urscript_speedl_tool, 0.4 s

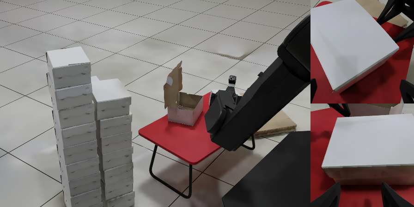R 385 823 1462, -90 37 -23, -24 1 97, 49. L 293 793 1375, 27 63 73, 94 -1 -34, 100. Camera 871, -1 49 87, 100 1 0

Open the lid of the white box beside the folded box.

speedl(in_tool([0.000, 0.000, 0.000, 0.00, 0.00, 0.00]), a=5) # right
rq_move(127) # right
speedl(in_tool([0.011, 0.024, 0.007, 0.00, -0.01, 0.00]), a=5) # left
rq_move(0) # left
